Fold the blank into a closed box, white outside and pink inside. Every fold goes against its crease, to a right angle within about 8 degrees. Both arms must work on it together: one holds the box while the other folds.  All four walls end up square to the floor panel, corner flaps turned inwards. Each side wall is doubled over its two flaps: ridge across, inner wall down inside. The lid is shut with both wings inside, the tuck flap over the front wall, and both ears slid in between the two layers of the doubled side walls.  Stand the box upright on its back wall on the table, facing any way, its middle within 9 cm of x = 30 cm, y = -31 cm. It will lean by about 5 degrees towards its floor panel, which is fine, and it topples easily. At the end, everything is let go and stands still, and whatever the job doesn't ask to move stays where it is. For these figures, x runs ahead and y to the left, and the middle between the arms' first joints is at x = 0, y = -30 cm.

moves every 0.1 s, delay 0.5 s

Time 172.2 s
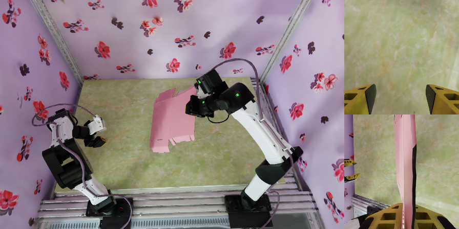C557 R517665361451582530585553494002 L423716359557577528539505408055

R501500502499505502499 L502502496497499498500
R500499501500504501499 L501502498
R501500501 L501502499
hold
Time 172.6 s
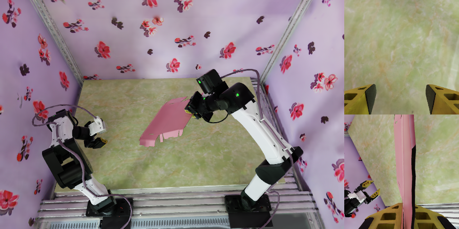C557 R517665362451582530571558459002 L424716358558577526536504407055

hold
R500498501
R500496501
R500496501
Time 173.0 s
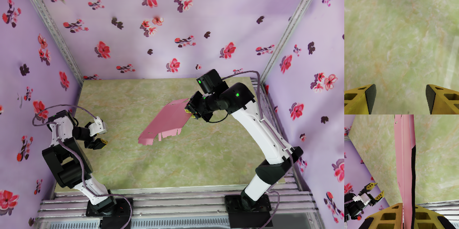C557 R517665362451582530568558454002 L424717357559577524537501407055

R501496500
R501497500
R502497500
R501498500
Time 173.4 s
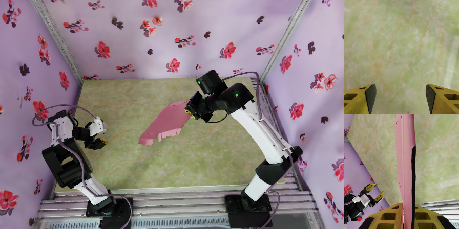C557 R517666362451582529568557453002 L424717357559577524537501407055

hold
hold
hold
hold
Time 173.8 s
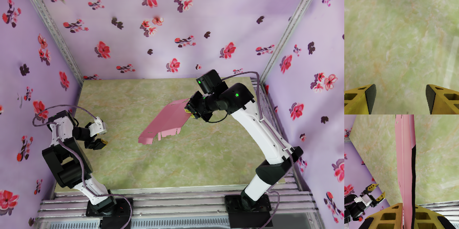C557 R517665362451581531567558454002 L425717357559577524537501407055

hold
R492510498500493501499
R483521496501486502499
R475530494501480503499
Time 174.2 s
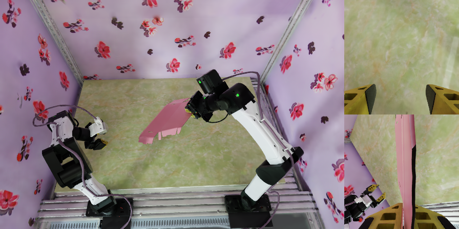C557 R517665362451581531567558454002 L425717357559577524537500407055

R467531493501476504499
R462527492502473507499
R459526491503471508499
R459530491502471507499
R459533491501471507499
R474535492500477506499
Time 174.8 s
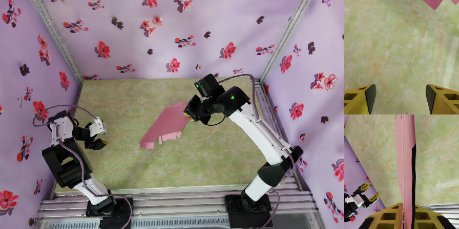C557 R515674362450583526573556461002 L425717357559577524537500407055

R490538493499484506499
R504535493499490506499 L512502502500506504500
R511525494500493509499 L524505504499511508500
R514513497503495511499 L534507506499516512500
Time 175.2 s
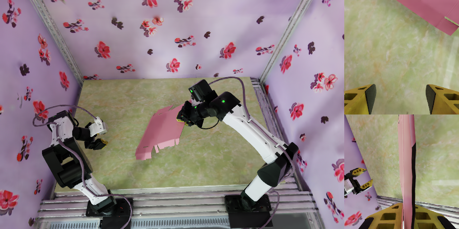C557 R506680360441579516576562481002 L425717357559577524537501407055

R513511497503495512499 L536508506499517515500
R512513496503494511499 L532508506499516517500
R512515496502494510499 L528508507500515518500
R513515496502495510499 L527507508501515518500
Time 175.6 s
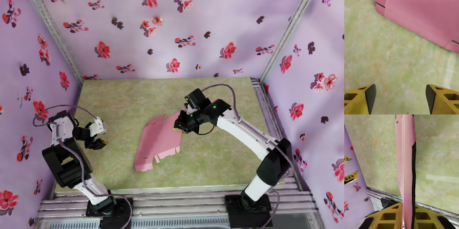C557 R507696357439579507578561486002 L427717358559578522534501406055

R513515495502495510499 L526506511502516518500
R513516495502495511499 L526505515502516518500
R513517495501494511499 L526504518503516518500
R513519495501494512499 L515502515503510514500
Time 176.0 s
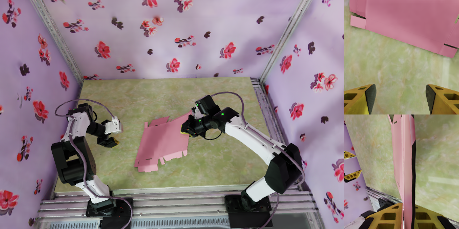C557 R514702357435575509574566487002 L442721359553584507513500401055

R513519495502494512499 L503499512503504510500
R510520494502494512499 L494497510504500507500
R506519494502494511499 L492496510504499506500
R504519495503494511499 L494495510504500505500
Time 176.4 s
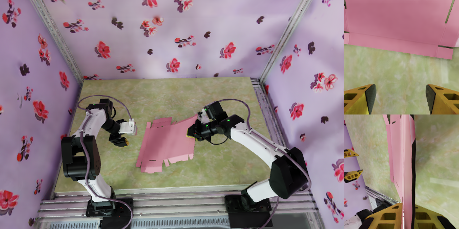C557 R521709356431571510570570488002 L453724360542591496494499400055

R504521495502494511499 L494495510504500505500
R501515496501495509499 L496495509503500503500
R499517496500495508499 L497498505
R497518497500495508499
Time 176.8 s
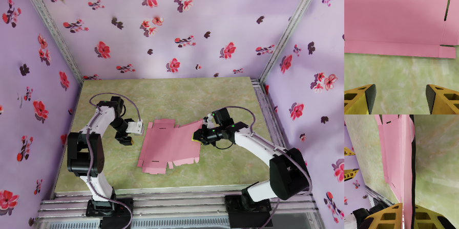C557 R527717356426567510566574488002 L456725361537593494489498401055

R499521495499495508499
R499517495498496507499
R498513495498496506499
R497511495499495506499
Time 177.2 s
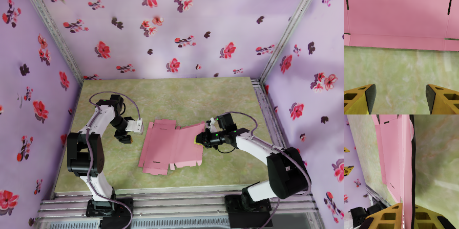C557 R529722356423562512562578491002 L455723363534594497489501401055

R498513494498495506499
R499515493497496506499
R500515492497496505499
R500514492497496505499
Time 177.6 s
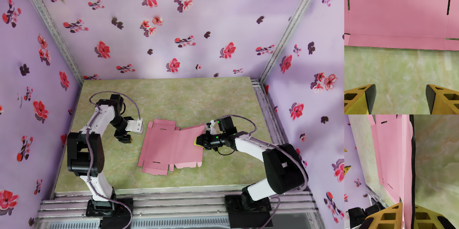C557 R530727356421560512559580492002 L454723363533594497489501401055

R499512493497496505499
R499511492496496504499
R499510492496496503499
R500510492496497503499
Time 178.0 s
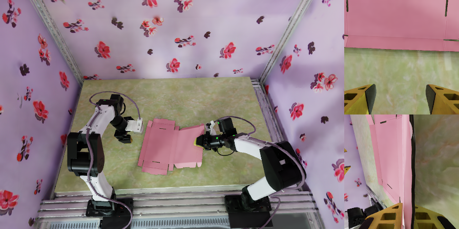C557 R530729356419558513557582493002 L454723363533594497489501401055

R500510491496497502499
R500510491496497502499
R500508491496497502499
R500506492496497501499
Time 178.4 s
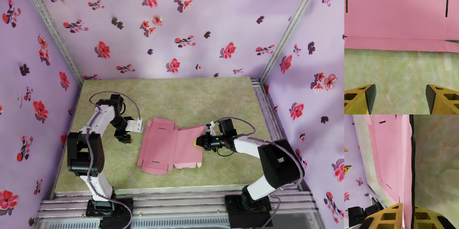C557 R530730356418556513556583494002 L454723363533594497489501401055

R500504494497498500499
R500502496
R501501497
R501501497
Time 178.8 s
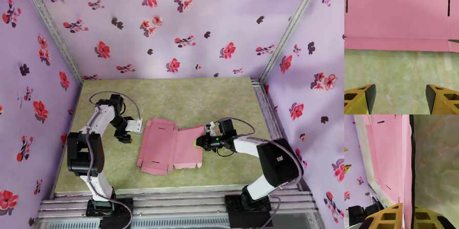C557 R530731356417555511554584494002 L454723363533594497489501401055

R501501498
hold
hold
hold
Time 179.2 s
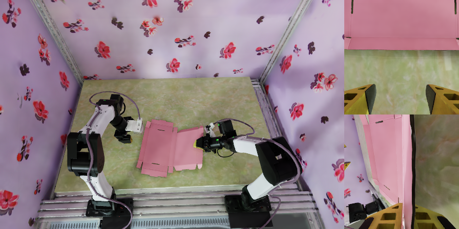C557 R529732355416554509554584494002 L454723363533594497490501401055

hold
R501501501499501501499 L515504498501500504460
R501502502500501503499 L529508496501500509460
R502502502500501503499 L530509496502500510463
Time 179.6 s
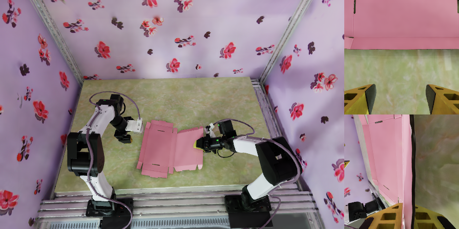C557 R530732354416554508554584494002 L454723363533594497490501401055

R502504502500501504499 L534513495502499512483
R502505502501501505499 L530516496503496514500
R502505502501501504499 L523516498503495514500
R502505502502501504499 L524524498503495513500
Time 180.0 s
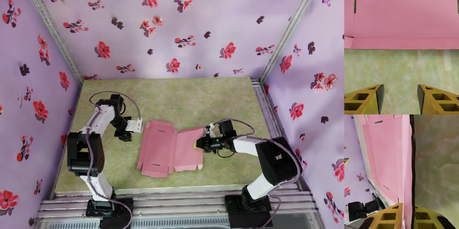C557 R530732354416554508554584494002 L457724363532595497489500401017

R501505502502501503499 L520529500503495512500
R501505502502501504499 L519532501503495512500
R501504502502501503499 L515528500503496510500
R501503502 L507527501503497507500
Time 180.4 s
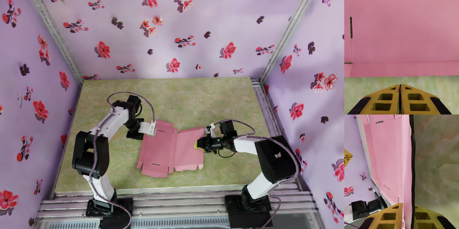C557 R530733354414551507550586493002 L470726361523597497486500401000

R501503502 L499524502504497505500
R501503502 L496524502503498504500
R500502502 L497519501503499504500
R500501502 L498516502503499504500
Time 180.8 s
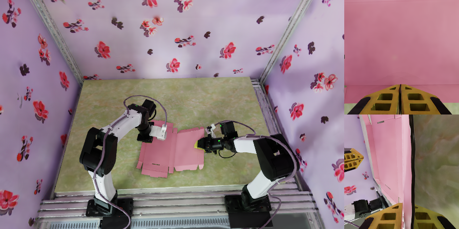C557 R531733355413548507548588493002 L478733360515599497488498401000

L498515501503499504500
L497517500502499503500
L497519498502500504500
L497518498502500503500
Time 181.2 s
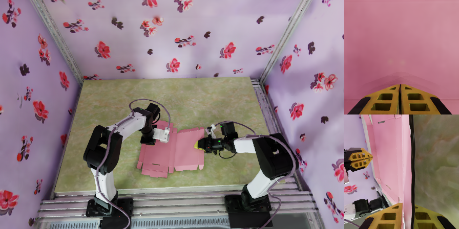C557 R531734355412547508547588495002 L478738361513599497490499401000

L498516499502500503500
L498513499502500503500
L498511499502500503500
L497509498502500503500
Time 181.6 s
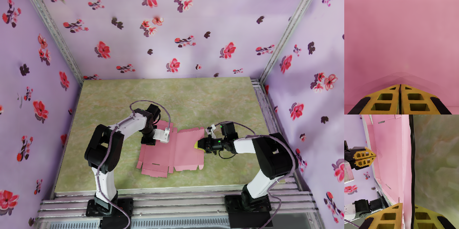C557 R531734355412547508546588494002 L478740361513599498491499400000

L497508498501500504500
L497508497501500504500
L497508497501500504500
L498507497501500503500
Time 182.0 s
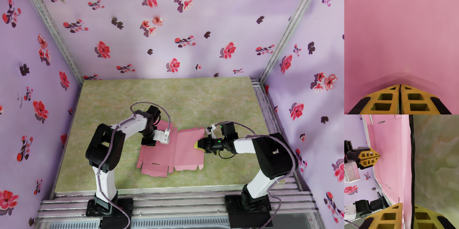C557 R531734355412547508546588494002 L478742362513599499491500400000

L499505498
L499502500
hold
hold
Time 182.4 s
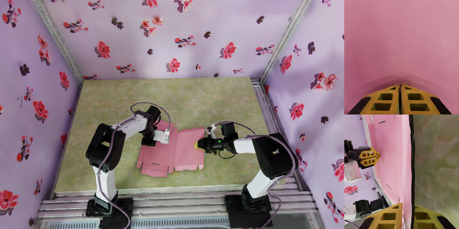C557 R531734355412547508546588494002 L478743361512599499491500400000

L500503500
L500505500
L500508500
L500509500
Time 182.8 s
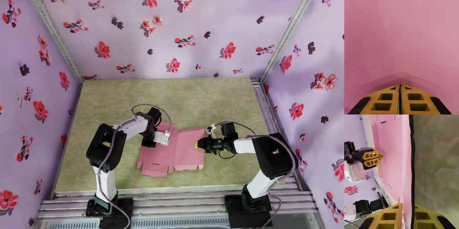C557 R531734355412547509546588494002 L478744361510600500491501400000

L501509500
L500500500
L500500500
L500499500
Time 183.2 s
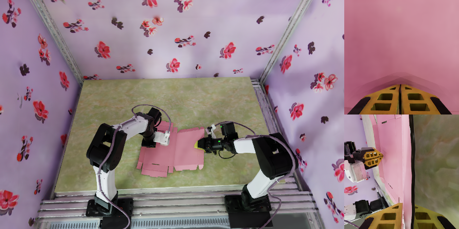C557 R531734355412547509546588494002 L477746361510600500491501400000

L500498500
L500497500
L500496500
L500495500
L500494500
L500494500
L500493500
L500492500
L500491499
L500490499
L500489499
L498475498
R500499499 L496460496500501500500
R500498500 L488455496500501499500
R500497500 L481452497502501497500
R500498499 L474455497502502495500
R500498499 L470461496501502495500
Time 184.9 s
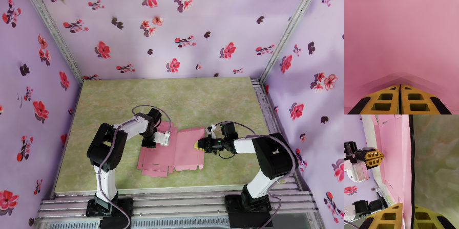C557 R531734355412547509547588494002 L477746361510600500491500400000

R500498500 L479471495500503495500
R500498499 L483480491499504495500
R500498499 L485486489498504495500
R500498499 L483488489498503494500
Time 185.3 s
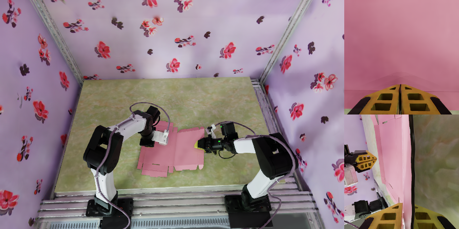C557 R531734355412547509547588494002 L473737360509600500492500400000

R500498499 L484487490499503494500
L488487491500503494500
L492486492500504494500
L493487493500503494500
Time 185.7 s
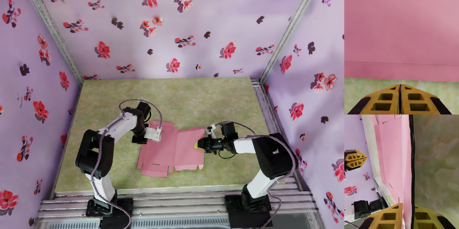C557 R531734355412547509546588494002 L466734360510599500492501400000

L493487493500503494500
L492487492500502494500
L494487493501503495500
L498486494501503495500
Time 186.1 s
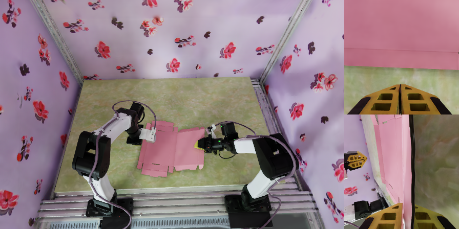C557 R531734355412547509547588493002 L461734359511599499492500400000

L500487494501503495500
L501487495501502495500
L501487495500502495500
L501486495501501495500
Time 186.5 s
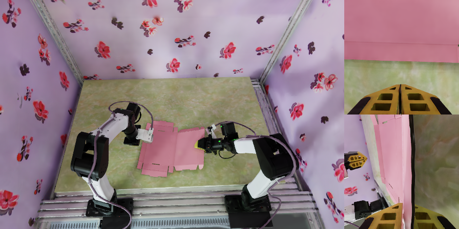C557 R531734355412547509547588493002 L458734358512599499492500400000

L501486495501501495500
L501488496500501496500
L501493495499501497500
L501498496
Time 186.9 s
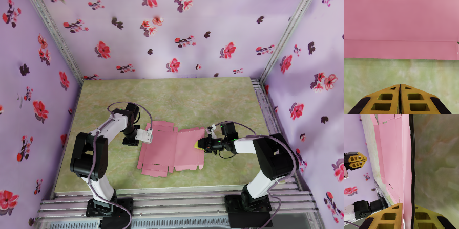C557 R531734355412547509547588493002 L458734358512599499490500400000

hold
hold
hold
L500500502
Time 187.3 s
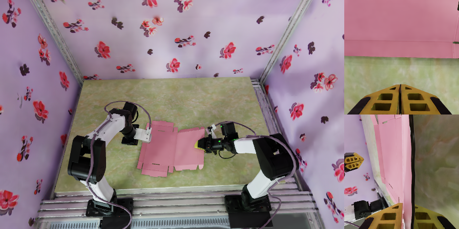C557 R531734355412547509547588493002 L458731357516599500490501401000

L500500502
L500500502
L500500502
L500500502
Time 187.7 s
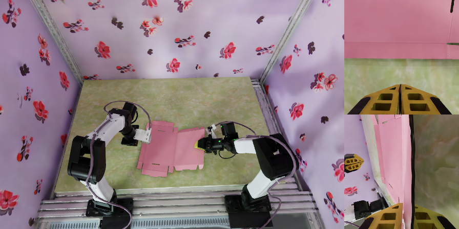C557 R531734355412547509547588494002 L458731356517599498489500401000

L500500502
L500500502
L500500502
L500500502
L500500502
L500500502
L500500502
L500500502
L500514507
L501528512501500498500
L501536515
L501544508
L503543503
L508531499
L511521499
L513512497499501498500
L513508494498501498500
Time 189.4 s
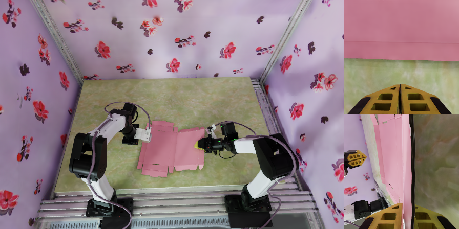C557 R531734355412547509547588494002 L458737360518598500491502400000

L514506492497501498500
L514504491496500499500
L515502492497500499500
L515501492497500499500
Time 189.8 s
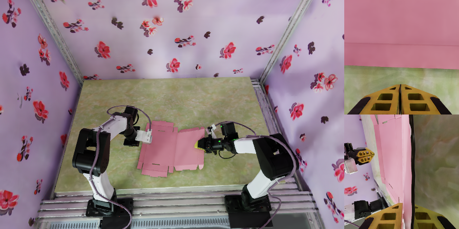C557 R531734355412547509547588494002 L459742362518598502490504401000

L512501494497500499500
L512501495497499499500
L513500495
L513500495
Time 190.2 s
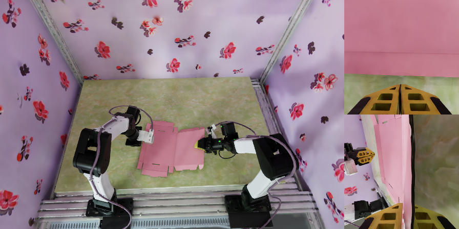C557 R531734355412547509547588494002 L462742361519598502489504401000

L513500496
L512501496
L510501496
L508502496
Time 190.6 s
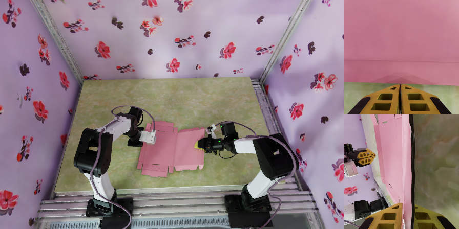C557 R531734355412547509547588493002 L464742361519598501490503401000

L506502497
L506502497
L506502497
L506502497
